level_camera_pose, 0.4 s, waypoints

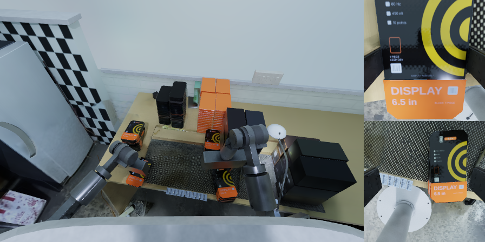R 159 732 381, -1 98 18, 100 0 7, 94. L -239 883 442, 7 99 15, 95 -2 -32, 85. Base. Camera 911, 0 73 69, 100 0 0
R540683345499598518600500507094 L440721360507599515595498468085 B500500500

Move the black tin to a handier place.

R536691347496598519598500522094 L452721359502599515600498497073
